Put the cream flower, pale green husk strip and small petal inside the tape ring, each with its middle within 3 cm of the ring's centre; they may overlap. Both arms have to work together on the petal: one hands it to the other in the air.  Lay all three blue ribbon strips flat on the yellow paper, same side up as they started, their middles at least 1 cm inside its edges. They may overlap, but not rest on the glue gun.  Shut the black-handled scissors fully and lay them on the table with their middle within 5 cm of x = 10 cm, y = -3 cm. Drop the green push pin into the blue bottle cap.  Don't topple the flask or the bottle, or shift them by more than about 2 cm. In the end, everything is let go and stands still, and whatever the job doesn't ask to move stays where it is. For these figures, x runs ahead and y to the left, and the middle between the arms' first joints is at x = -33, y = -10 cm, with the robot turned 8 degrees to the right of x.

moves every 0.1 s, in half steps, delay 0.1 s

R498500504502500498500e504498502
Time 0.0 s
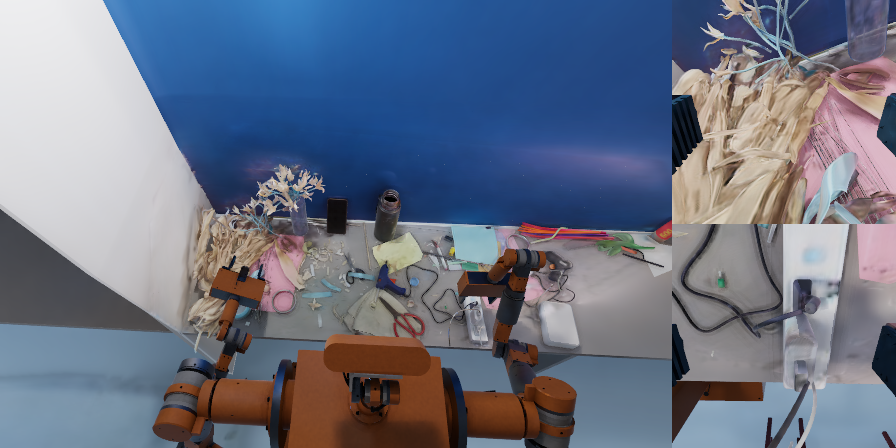C557 R619789358500600499600500497088e629779317 L426784392504536593593532483088e403794255

R493498520508496496500e510496504 L502506500
R488496535512492493500e520490509 L502506500
R482496545514490491500e533484513 L500504500
R474500547514488491500e543478514 L500504498
R466506546514488493500e549472514 L502506498
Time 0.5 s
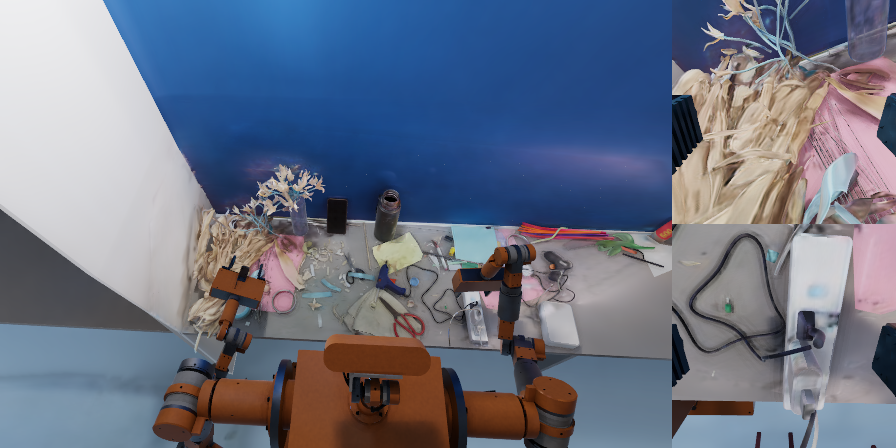C557 R616789366505600506600495503088e635776319 L426784392504536593593532483088e403794255

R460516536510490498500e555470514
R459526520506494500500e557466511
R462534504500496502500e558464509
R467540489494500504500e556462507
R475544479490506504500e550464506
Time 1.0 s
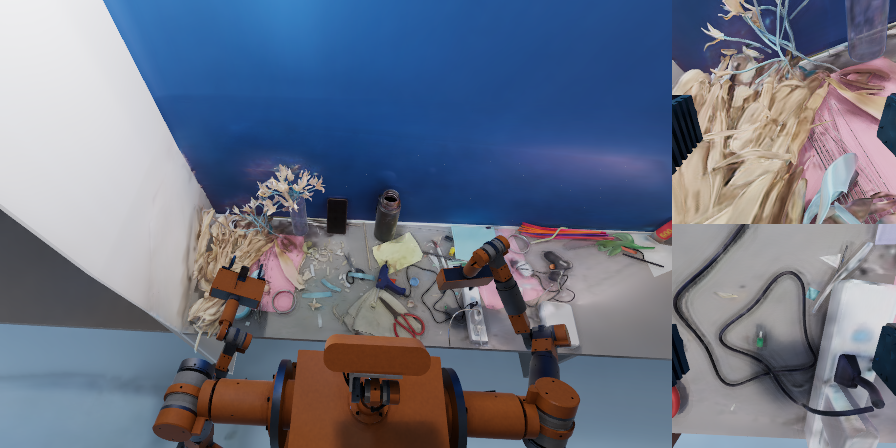C557 R606795371505599511599494508088e650768322 L426784392504536593593532483088e403794255

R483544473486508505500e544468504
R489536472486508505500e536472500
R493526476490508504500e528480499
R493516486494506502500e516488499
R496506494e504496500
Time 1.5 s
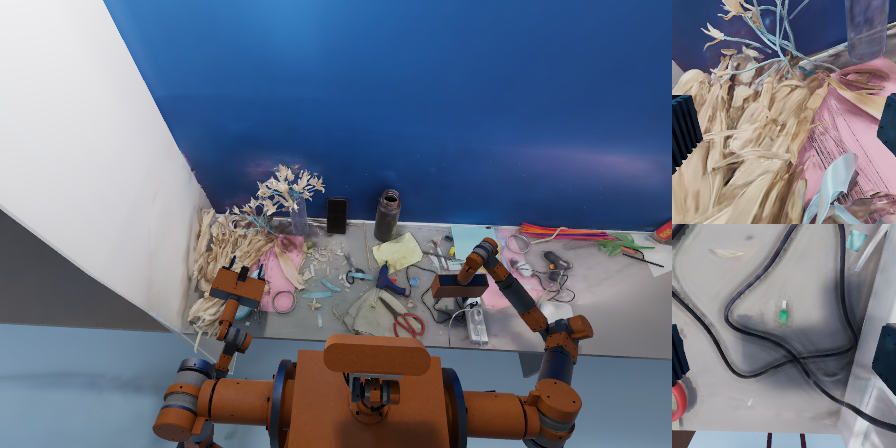C557 R603805364501600499600499501088e660760322 L426784392504536593593532483088e403794255

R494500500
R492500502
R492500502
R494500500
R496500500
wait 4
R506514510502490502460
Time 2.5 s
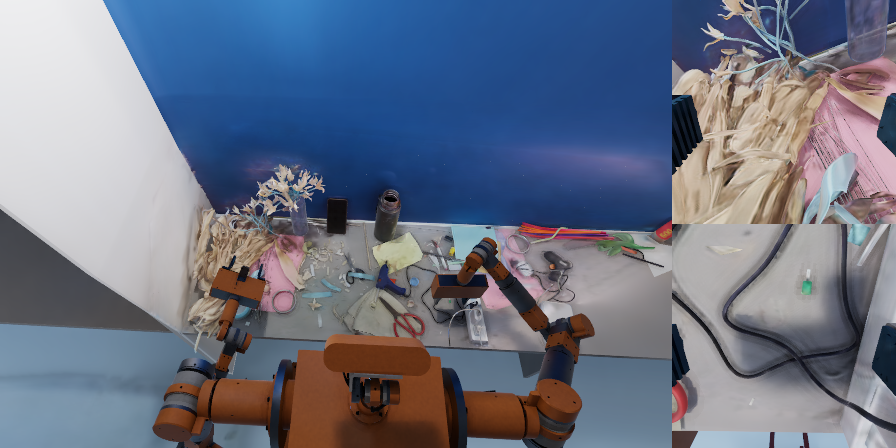C557 R603805364501600499600499500088e661760322 L426784392504536593593532483088e403794255

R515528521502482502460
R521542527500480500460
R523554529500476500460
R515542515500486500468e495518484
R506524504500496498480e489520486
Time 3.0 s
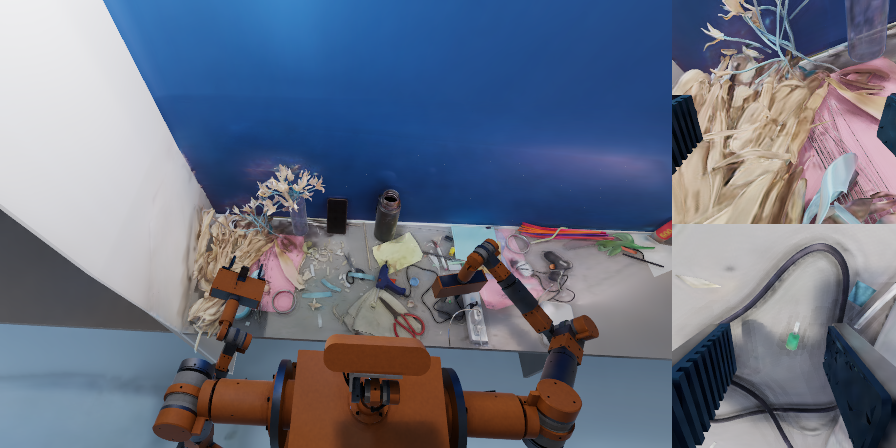C557 R606814370500600501599500517035e663760321 L426784392504536593593532483088e403794255

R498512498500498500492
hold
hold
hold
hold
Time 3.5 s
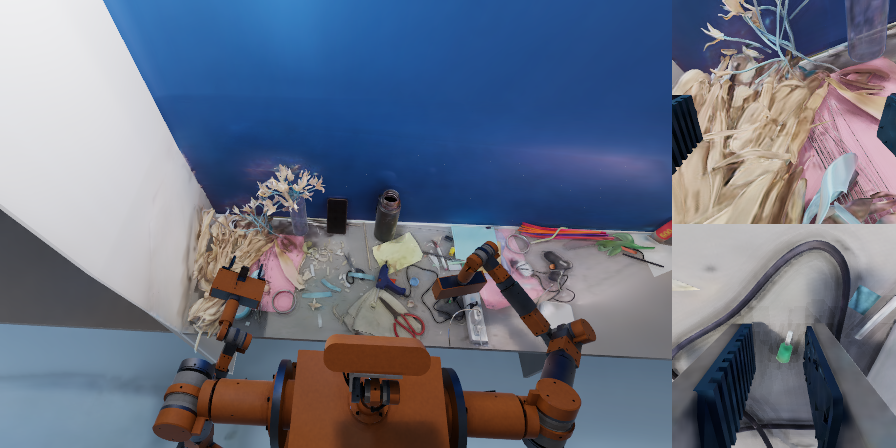C557 R607816370500600500598500518023e662762319 L426784392504536593593532483088e403794255

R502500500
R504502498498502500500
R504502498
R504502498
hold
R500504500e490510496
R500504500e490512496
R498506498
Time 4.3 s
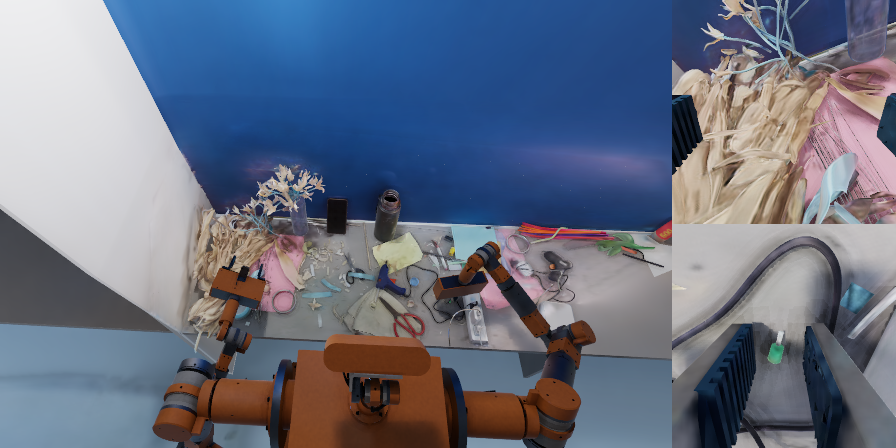C557 R608817370500600500598500517022e662763318 L426784392504536593593532483088e403794255

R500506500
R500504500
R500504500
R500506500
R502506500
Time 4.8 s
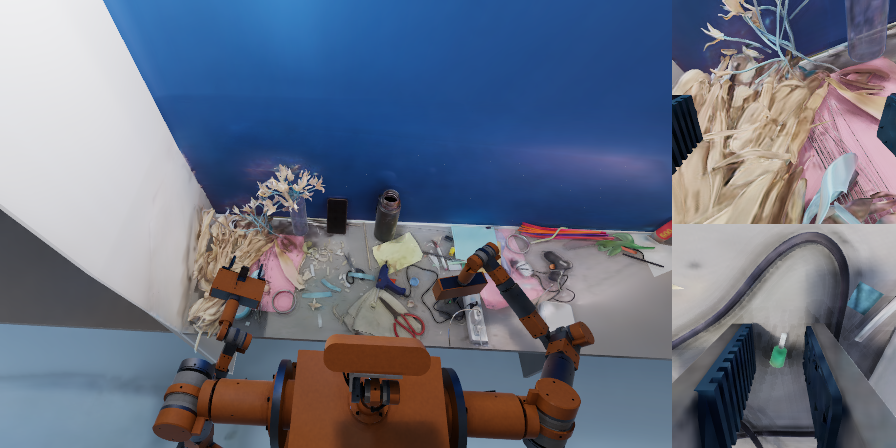C557 R607818370500600500599500517022e661764317 L426784392504536593593532483088e403794255

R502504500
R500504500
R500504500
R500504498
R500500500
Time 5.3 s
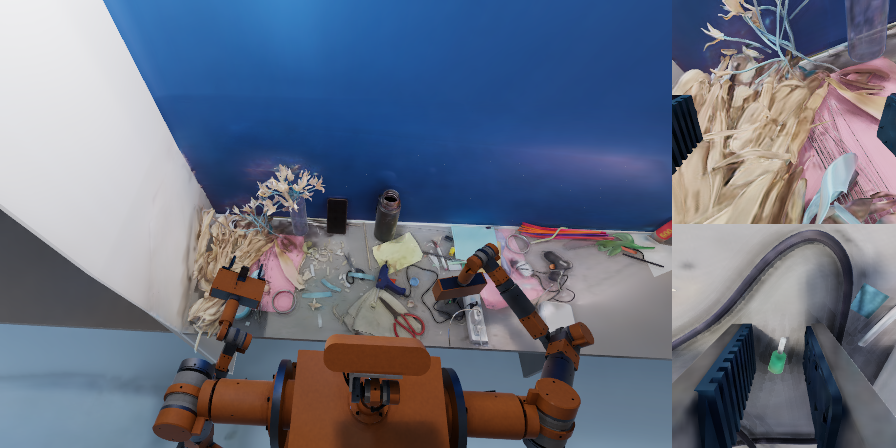C557 R607819370500600500598500517022e661764317 L426784392504536593593532483088e403794255

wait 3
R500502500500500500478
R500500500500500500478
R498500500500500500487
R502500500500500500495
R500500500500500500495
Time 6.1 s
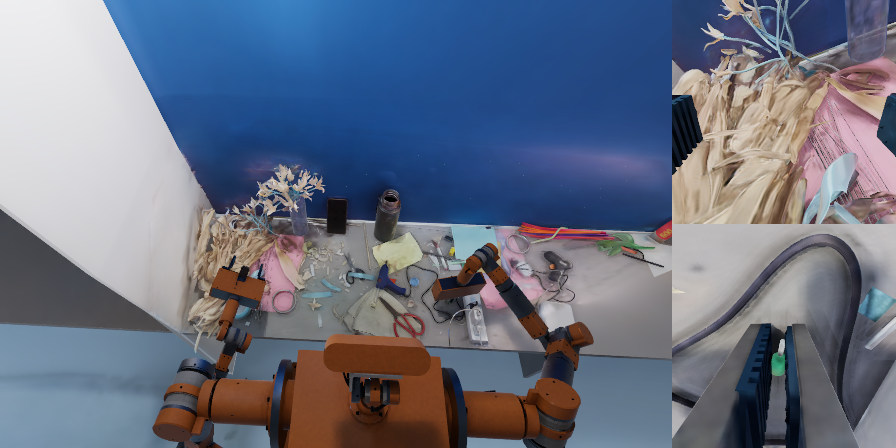C557 R607819370500600500598500518006e661764317 L426784392504536593593532483088e403794255

R500500498500500500495
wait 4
R496492502
R494484504500496500495
R471470519506482506495
R448462534510468510495
R424468547513456513495
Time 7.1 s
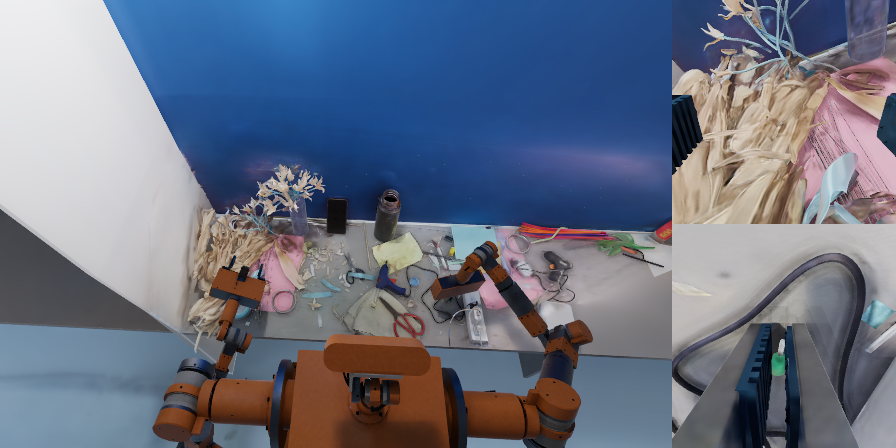C557 R604816372498600502596502526006e659763320 L426784392504536593593532483088e403794255

R408478556515448517495
R406488556515448515495e453506530
R410496554515450515495e447510526
R432498537511464512495
R459498524506478508495
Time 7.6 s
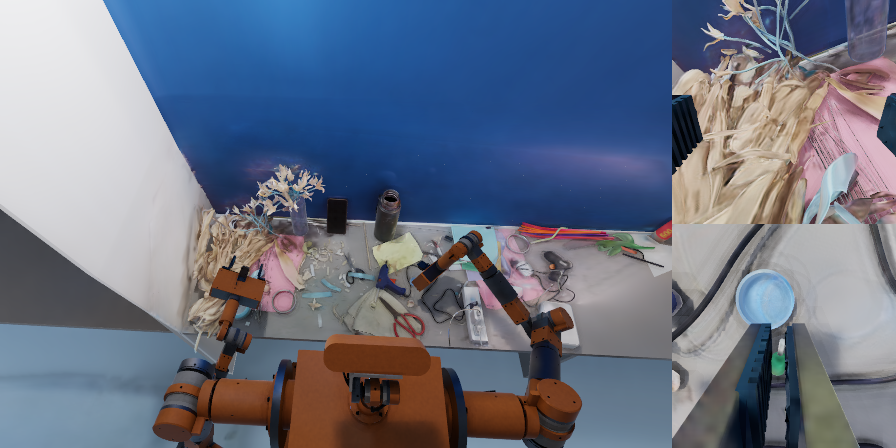C557 R581812386481598510574508567006e650763328 L426784392504536593593532483088e403794255

R481498513502490504495
R494500502
hold
hold
hold
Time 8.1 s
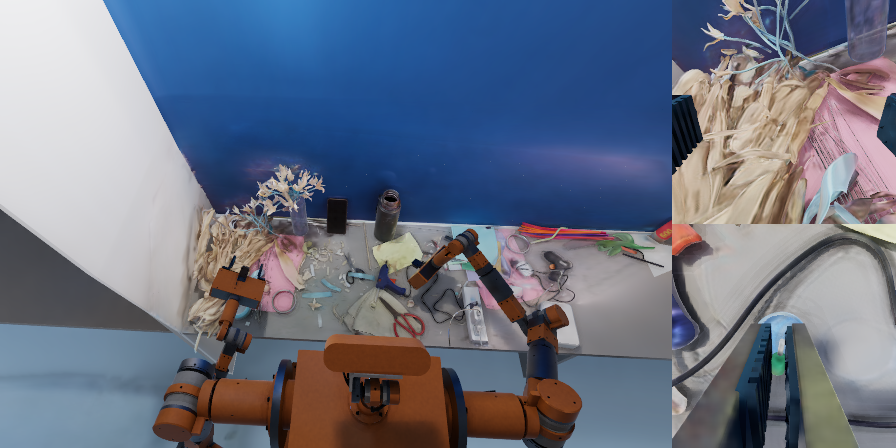C557 R577812388478597510569509572006e647763329 L426784392504536593593532483088e403794255

R498502502
R496506504
R496510506
R496516504
R498514502e486518491
R498510500e484518491
R496506498500500500519
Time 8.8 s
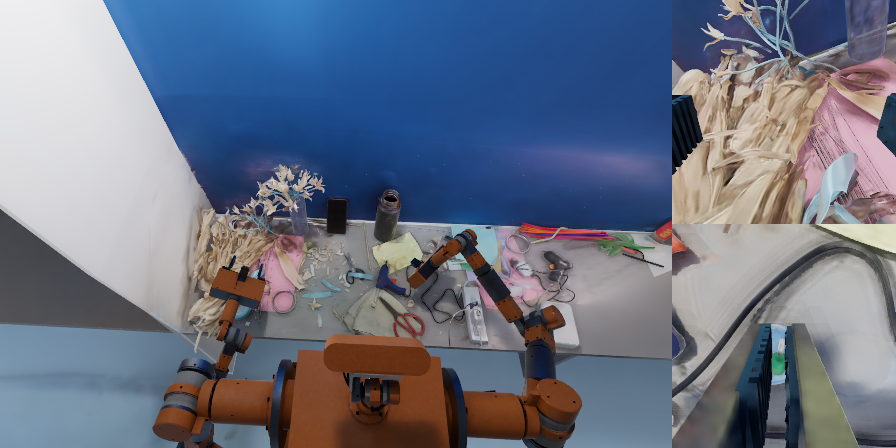C557 R576814390478597511569508572006e645764329 L426784392504536593593532483088e403794255

R498502498500498500519
R500500500500500500513
hold
hold
hold
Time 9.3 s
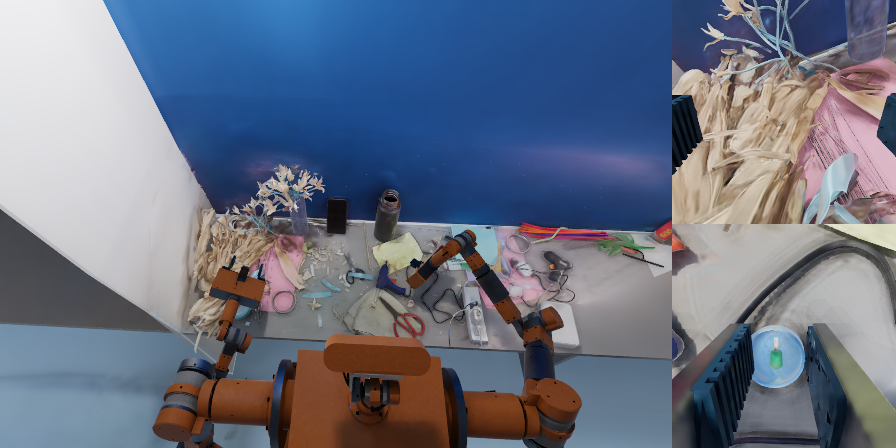C557 R576814390478597511569508572024e645765328 L426784392504536593593532483088e403794255

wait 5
R500494494500498498511
R499488488500496496511
R492486462496486490508
R489486436493480482500
R486492421493474476500
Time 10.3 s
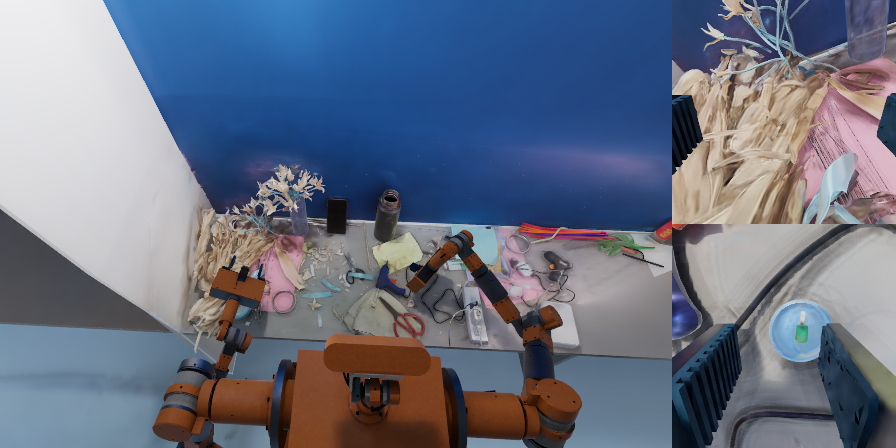C557 R576813383483598506565506576037e643765329 L426784392504536593593532483088e403794255

R484500413493470474500e458512508
R487512433495478480500e462520498
R486518455497486488500
R495518478498494494500
R498514494
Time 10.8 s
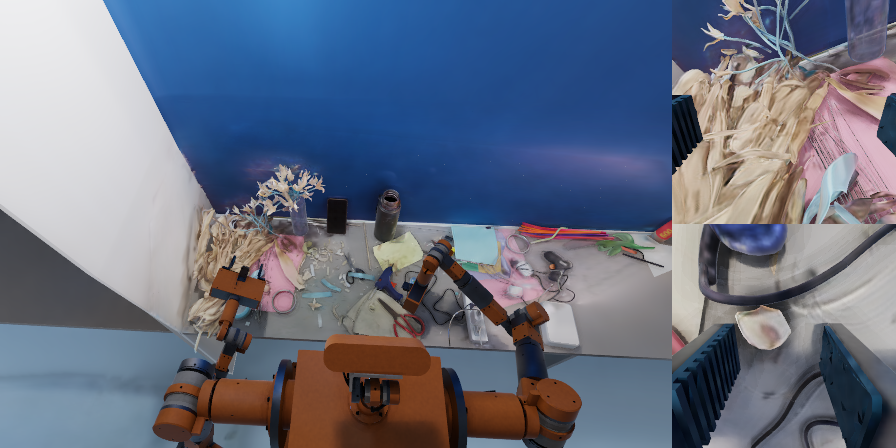C557 R573814367500600500550500587038e637766331 L426784392504536593593532483088e403794255

R500508500
hold
Re494506496
Re494506496
hold
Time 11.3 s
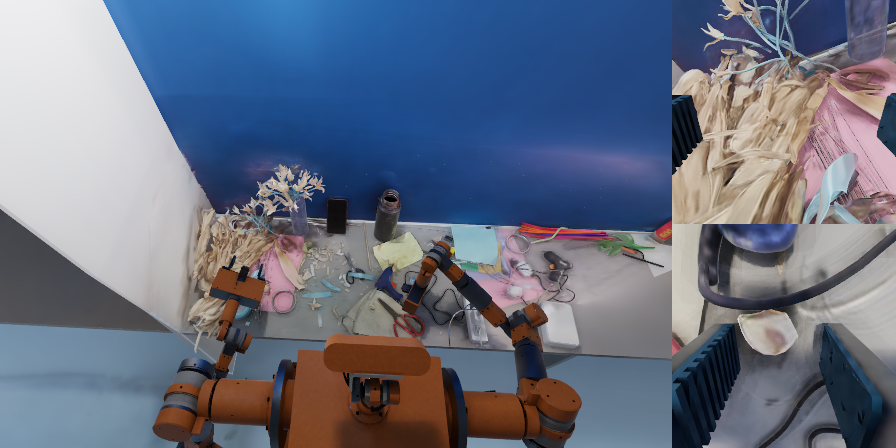C557 R573816367500600500550500587038e636768330 L426784392504536593593532483088e403794255

hold
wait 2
R500502496
R500504492
R502508492
R502514490
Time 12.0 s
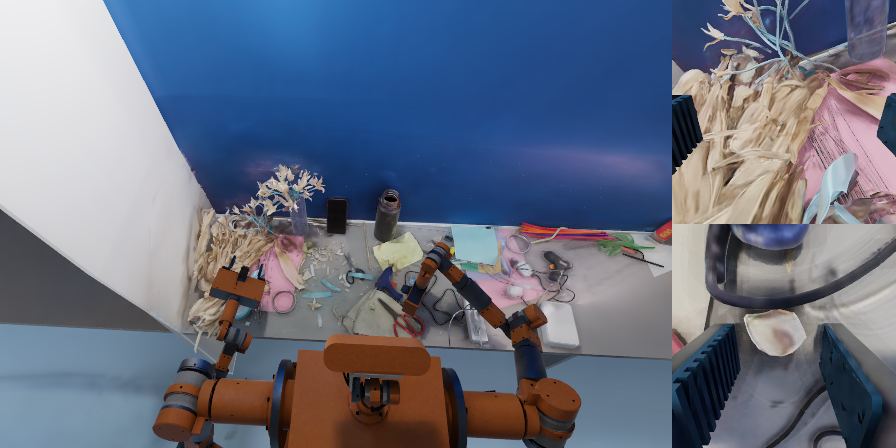C557 R573816366500600500550500587038e636768329 L426784392504536593593532483088e403794255

R500514494
R500510496
R500504500500500498462
R500502500500500498462e492508494
R500500500500500500472e494508492
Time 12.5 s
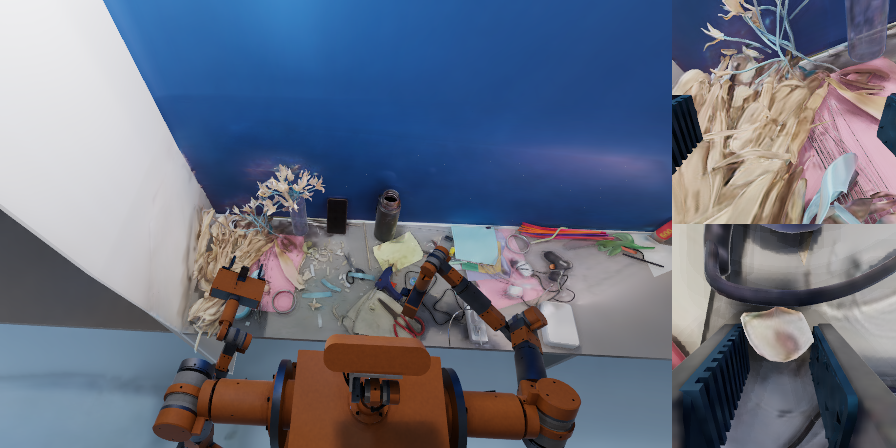C557 R573819365501600500550500587027e636770328 L426784392504536593593532483088e403794255

R500502498500500502475
R500500500500498500475
R500500500500498500475
hold
hold
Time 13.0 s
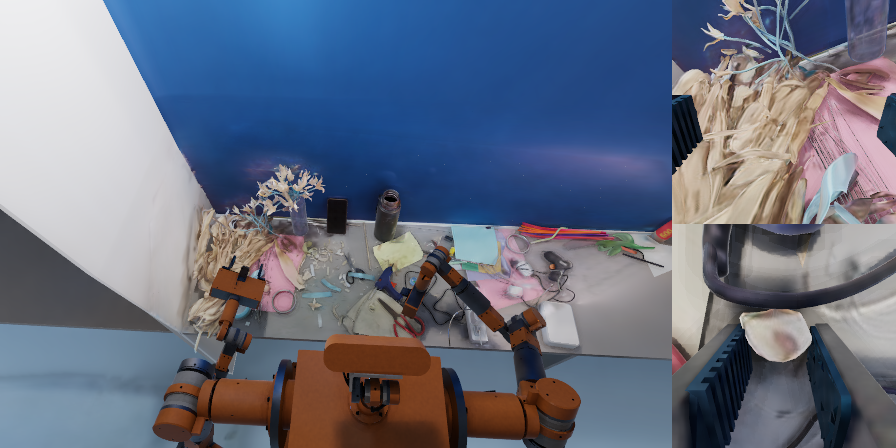C557 R573819365501600500549500587026e636770328 L426784392504536593593532483088e403794255

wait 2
R500490500 L520498497504506506491
R500480500 L538496494507512512491
R492462504500492502490 L575498487511522522487
R482450511500484504490 L607494481517532531490
R465448524500466506490 L625498476520536535486
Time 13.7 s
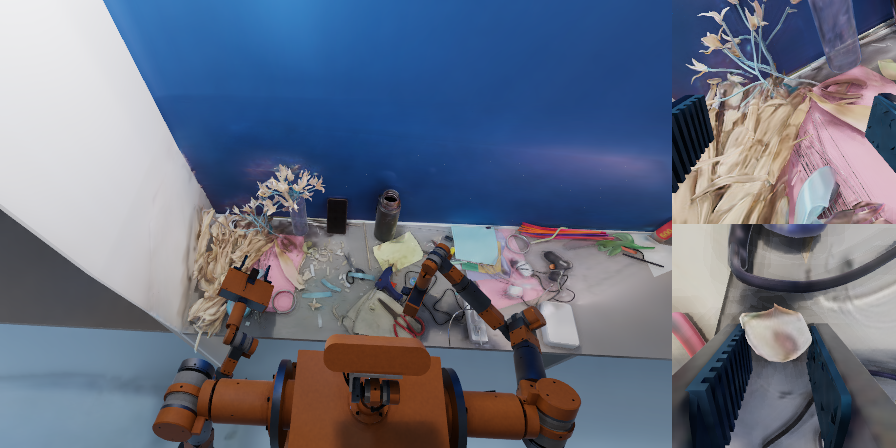C557 R572814365500600499546501589026e634768330 L438782390512529595585546475075e404793253

R451450530498450510490 L629496476522536537490
R446450535499444512490e460470538 L631496476522538537487
R444450537501442512490e454472536 L631494476522538537490e476502539
R440452535499440514490 L631492476522538539486
R442452537499440512490 L631492476522538539490
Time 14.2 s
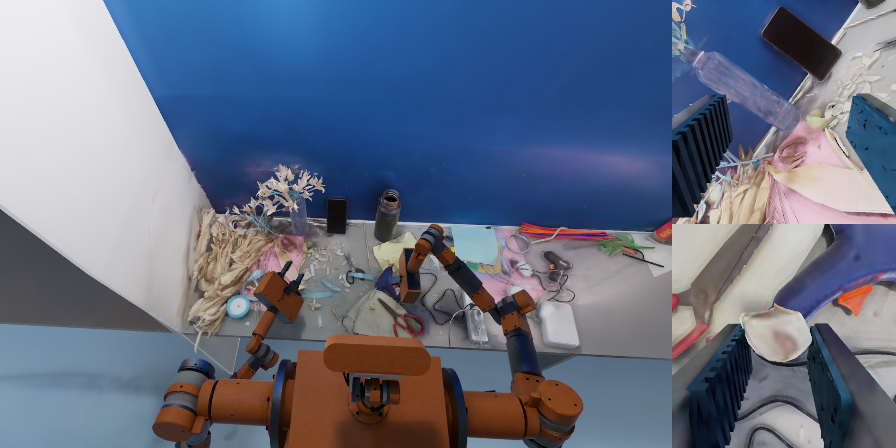C557 R559801372491599495498505600026e626760340 L472781384536519591552577464054e402794257

R442452537499440512490 L629490478522538537486
R440452535499440512490e435462531 L629492478522538539489
R444454535499444512490e429466525 L631490478524540539486
R443456531499446512490 L631488478524540537490
R461466524500460508490 L621490484522534535493e544498598
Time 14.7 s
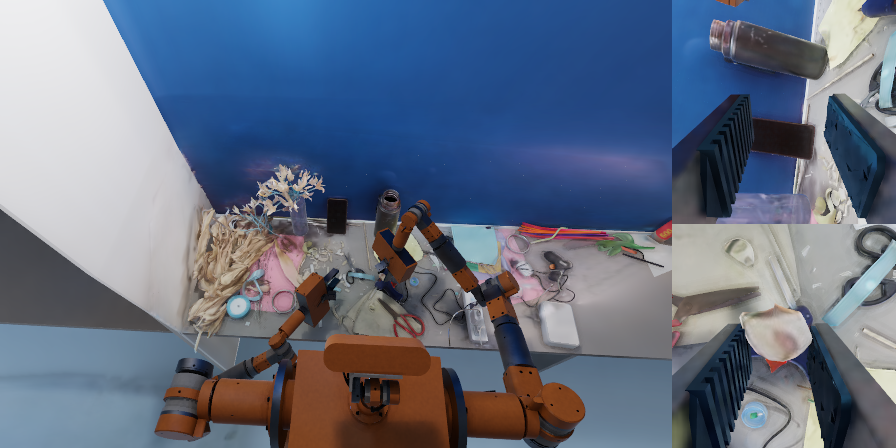C557 R544789382484598486444503583026e612750349 L507780377560519578508595471034e400794282

R473478515500476506490 L614490491519532531500e562500583
R486490507500490502490e466506496 L588494504513520517500
R496496502e471518489 L563498519508510510500
R494500496 L537504520502504504500
L521500517e539512480
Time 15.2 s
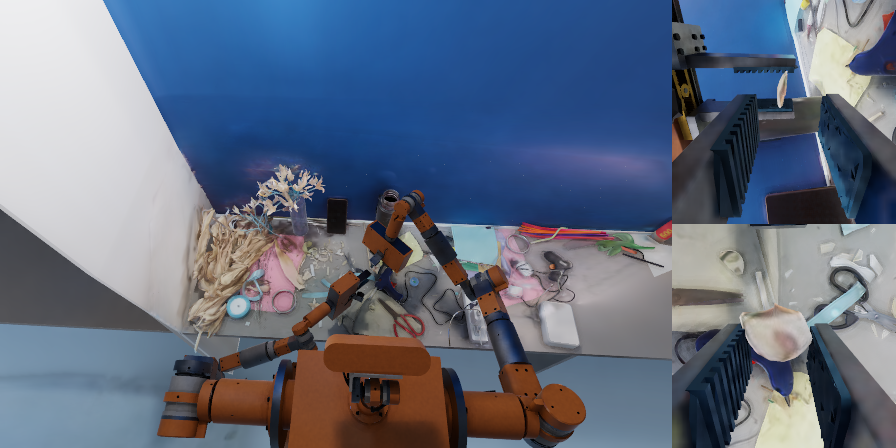C557 R539784385483597484432500573026e604746351 L531779378570523567484597483029e411793300

L508502508e531514469
Re490508494
Re490508494
hold
hold
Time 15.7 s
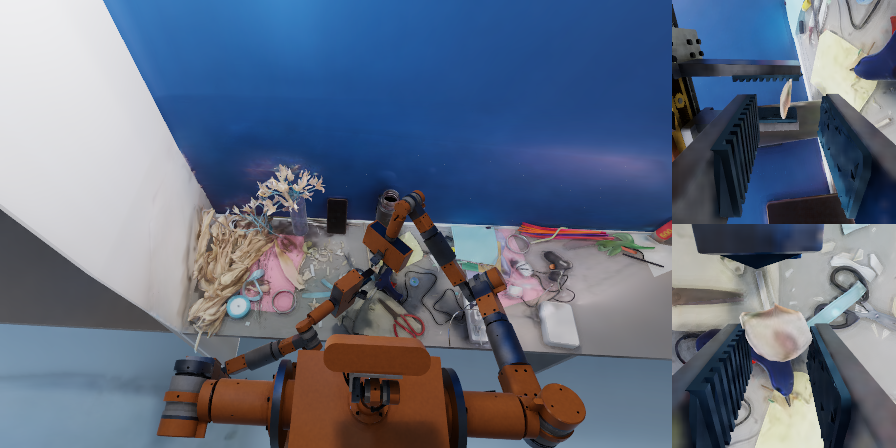C557 R539784385484597484432501573026e603747350 L533780379571524567483597483029e416795298

hold
hold
hold
hold
hold
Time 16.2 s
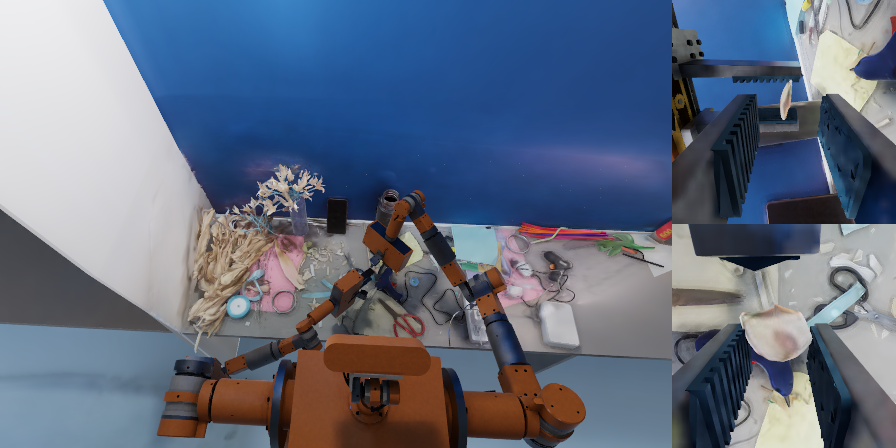C557 R539784385483597484432500573026e603747350 L533780379571524567483597483029e416795298

L502500502
L504502504
L506502510
L511504514e533510476
L513504513e539512470
L513506511500502500500
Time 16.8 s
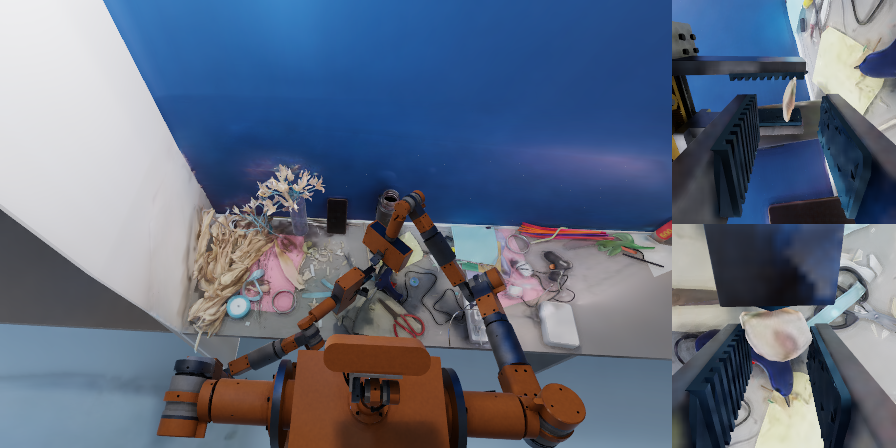C557 R539784385483597484432500573026e603747350 L534780381570523567483597484029e419795297

L508504510
L504502508e525506481
L502500504500500500471e525508475
L502500500498498498471
L502500500500500500480
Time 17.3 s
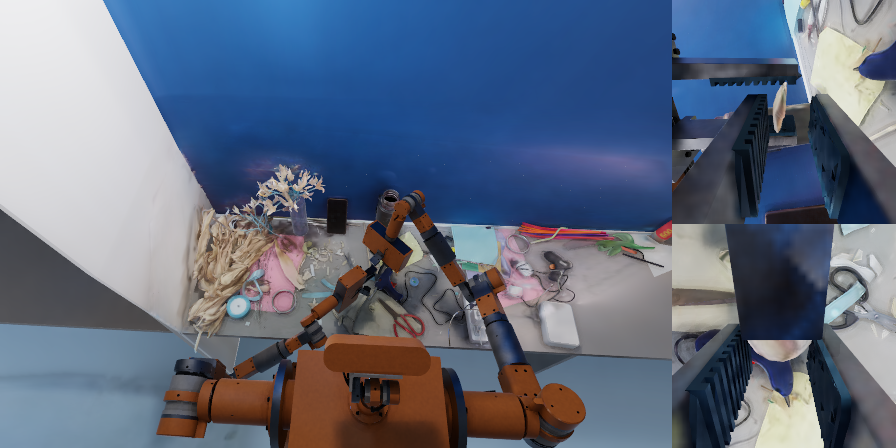C557 R539784385483597484432500573026e603747350 L536782383571524566482597484014e424796293

L502500500500500500491
L500500500500500500491
L500500500500500500491
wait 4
R500500500500498500514
R500500500500498500513
R500500500500500500510
hold
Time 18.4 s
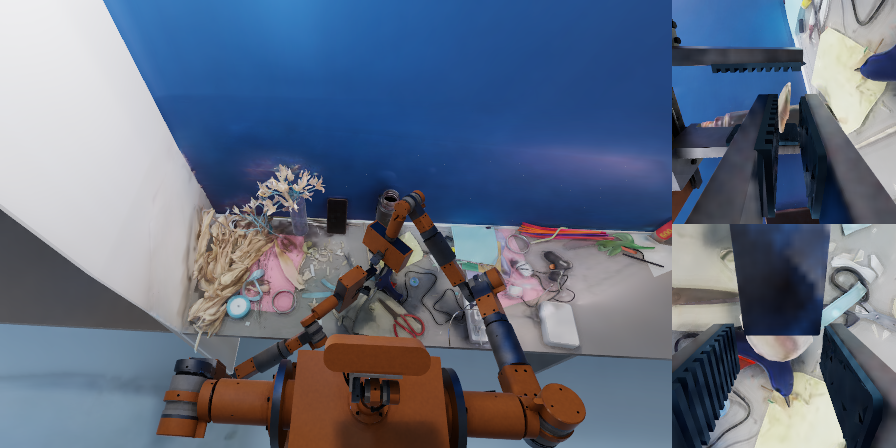C557 R539784385484597484432501573038e603747350 L536781383571524566483597484009e424796293

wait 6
R504502504 L494498494
R508504508 L487496489
R517510519500514498500 L463500480494500506491
R523516529502526494500e494514490 L443506475488498511491e473502485
R524522535503544488500e485520487 L417518478477498521491e470496503
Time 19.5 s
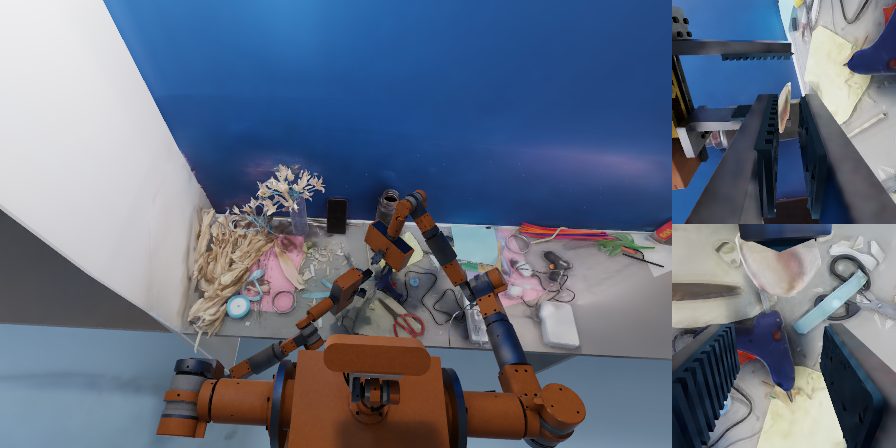C557 R542786388484598486437501577038e603747350 L530782380570528566480596481009e420796293

R518528535503558486500 L401532478465496530491
R520530539505562484500 L391528485465496534491
R522530539505564484500 L387532487464496536491
R522528537503562484500 L387530489464496536491e487476565
R520526535503558486500e470504493 L387528489464496536491e493476558
